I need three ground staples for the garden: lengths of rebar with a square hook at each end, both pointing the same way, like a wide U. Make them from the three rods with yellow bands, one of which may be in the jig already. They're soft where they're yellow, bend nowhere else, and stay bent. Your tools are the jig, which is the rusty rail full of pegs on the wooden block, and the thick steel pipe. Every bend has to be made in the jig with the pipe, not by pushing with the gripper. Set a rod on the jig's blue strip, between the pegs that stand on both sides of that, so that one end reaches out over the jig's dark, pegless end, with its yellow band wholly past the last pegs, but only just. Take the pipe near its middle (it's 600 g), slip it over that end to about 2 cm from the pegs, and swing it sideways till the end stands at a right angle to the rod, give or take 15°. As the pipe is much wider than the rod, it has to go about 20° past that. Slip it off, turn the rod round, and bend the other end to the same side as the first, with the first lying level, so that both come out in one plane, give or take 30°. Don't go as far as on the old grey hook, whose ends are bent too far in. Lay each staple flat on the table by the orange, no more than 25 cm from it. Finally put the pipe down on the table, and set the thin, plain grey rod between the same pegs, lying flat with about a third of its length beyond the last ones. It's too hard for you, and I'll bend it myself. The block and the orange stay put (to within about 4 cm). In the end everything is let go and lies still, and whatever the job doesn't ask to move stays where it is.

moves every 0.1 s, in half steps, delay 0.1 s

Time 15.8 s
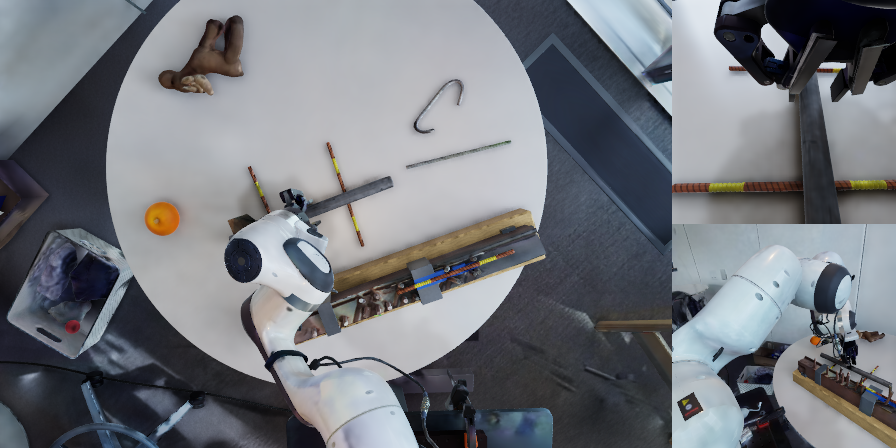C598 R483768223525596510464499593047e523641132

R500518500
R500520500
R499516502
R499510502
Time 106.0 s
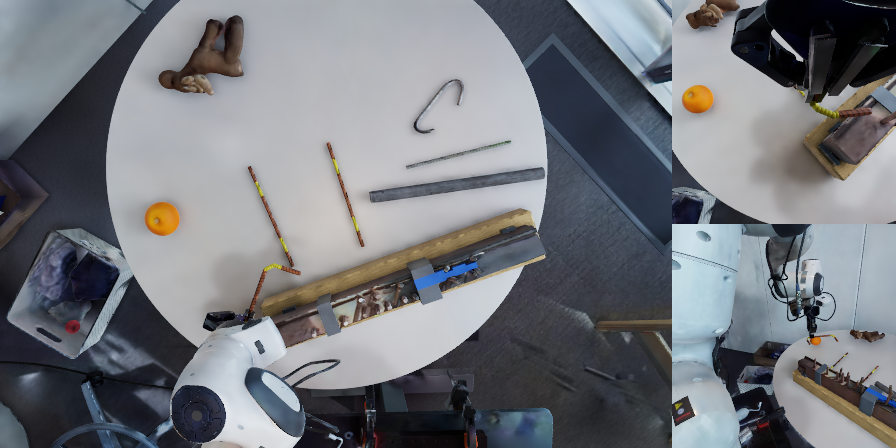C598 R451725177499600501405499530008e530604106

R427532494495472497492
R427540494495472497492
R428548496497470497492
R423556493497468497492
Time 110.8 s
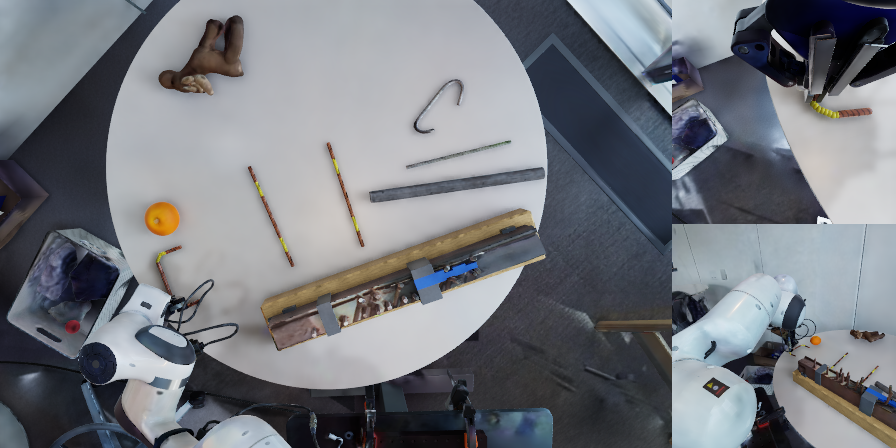C598 R401773171500600500405500469008e496658117

R499498498498500501518
R499498498498500501518
R499498498500500500518
R499500498500500500508
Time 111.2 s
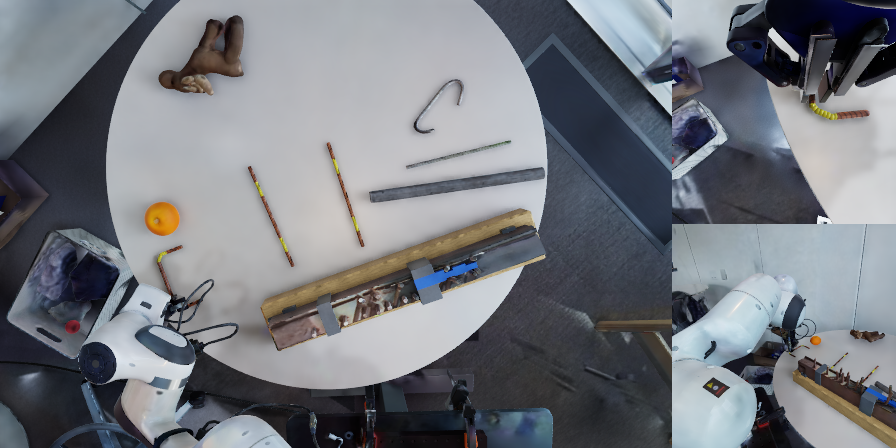C598 R401773171500600500405500469027e496658117

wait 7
R502482501
R505462503
R536444531
R567430559500498500500
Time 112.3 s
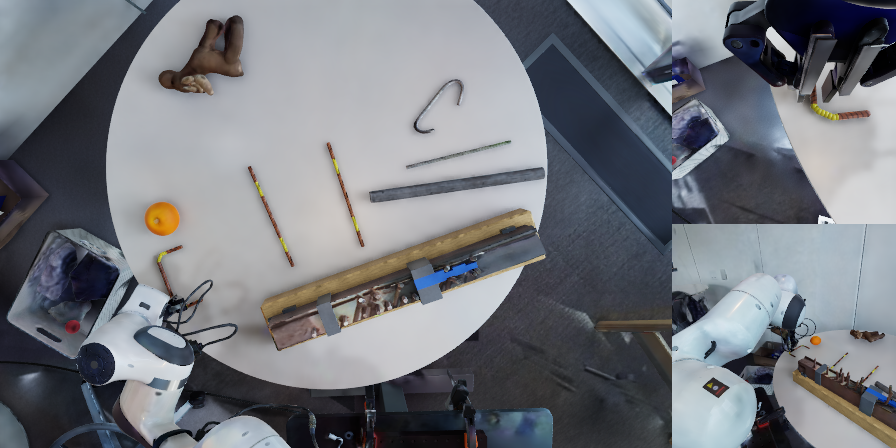C598 R400771171500600500405500469027e498656118

R604426584499496498500
R626430596498494499500
R634434596498494499500
R635436590498492499500
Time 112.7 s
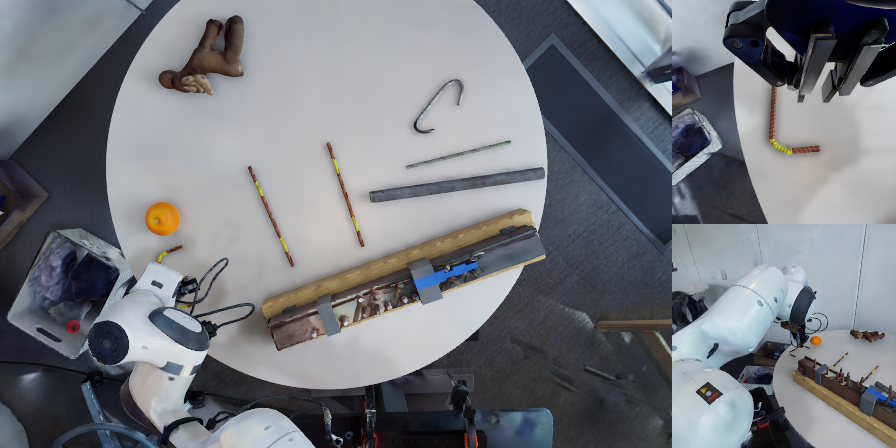C598 R417760191499600501406500467027e507649124

R631438584498492499500
R626438582498492499500
R621440579498494499500
R616442576498494499500
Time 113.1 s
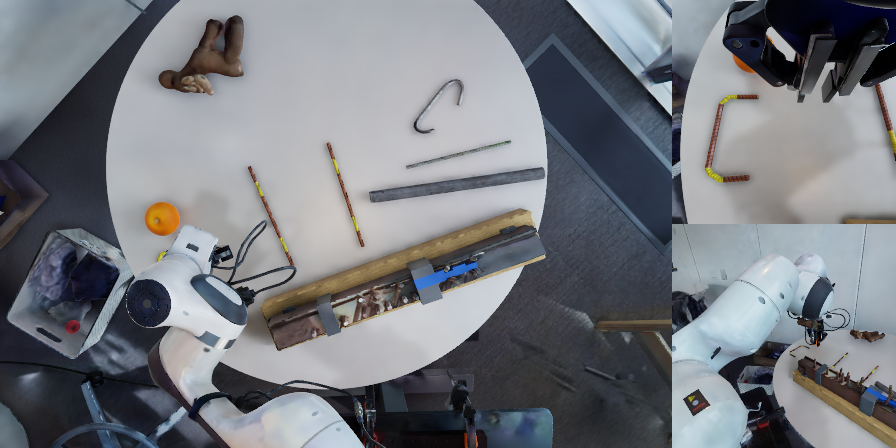C598 R434753205500600501406500465027e515644128

R601448566498494499500
R587454556498494499500
R562464540
R542470529
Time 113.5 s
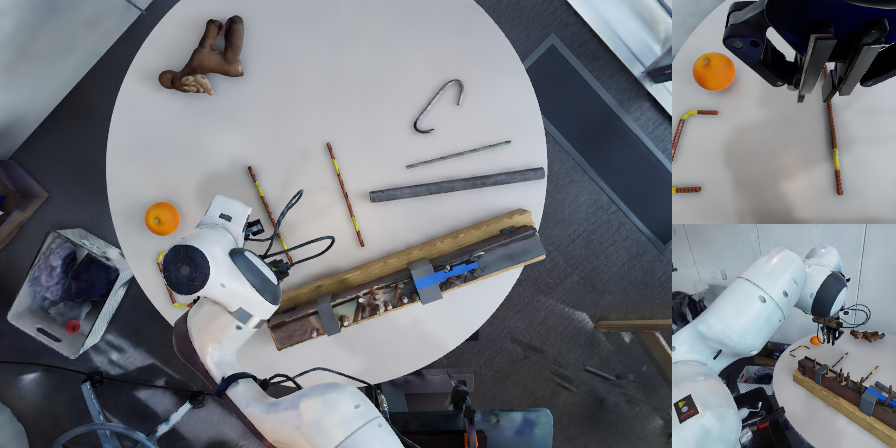C598 R450747217501600500407501463027e522641131

R521478515
R507484504
R502488499
R499488498
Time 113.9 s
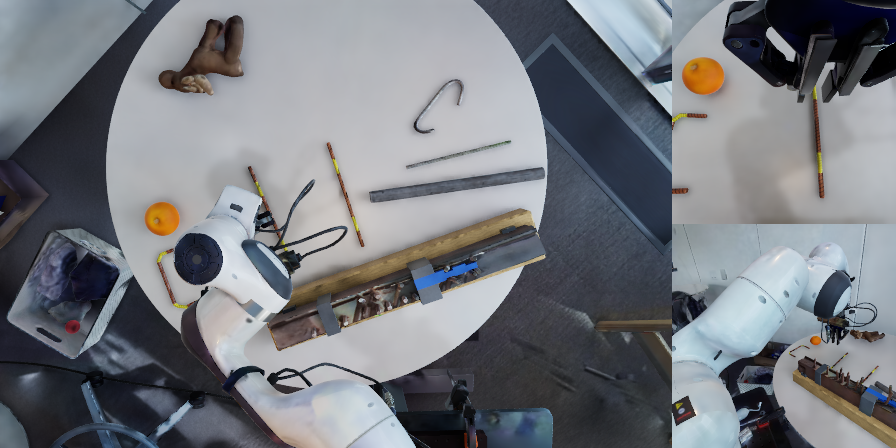C598 R451746218501600499408500462027e524640131

R502490499
R502490499
R502490499
R502492499
R504494501
hold
